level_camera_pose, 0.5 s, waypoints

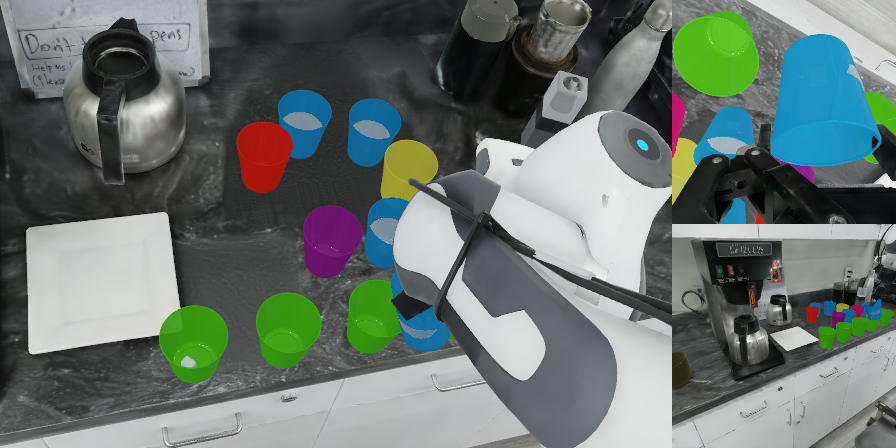R 206 681 366, -19 97 15, -74 -4 -67, 74. Camera 854, 13 83 54, 99 -15 0
R552670341481597515426496433074

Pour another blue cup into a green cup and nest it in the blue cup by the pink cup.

R555667338478596517438499422035
